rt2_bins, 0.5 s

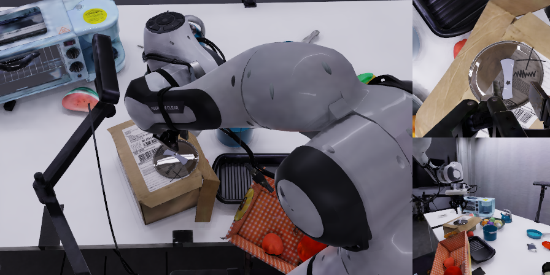R 397 265 209, -1 -2 -100, -82 57 0, 35. Camera -249 217 1095, 59 -1 -80, -2 -100 0

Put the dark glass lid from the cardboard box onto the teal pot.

0 128 136 122 130 128 135 157
